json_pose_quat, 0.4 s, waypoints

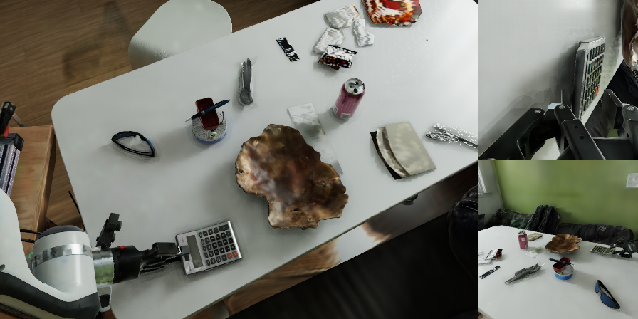R 528 -117 36, 84 20 -50, 48 14 86, 39. Camera 648 -308 897, 4 45 -89, 100 -8 0
{"arm": {"position": [0.528, -0.117, 0.036], "rotation": [0.316, 0.528, 0.688, 0.386], "gripper": 0.039}}

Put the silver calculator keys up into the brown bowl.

{"arm": {"position": [0.538, -0.112, 0.035], "rotation": [0.309, 0.538, 0.680, 0.392], "gripper": 0.038}}
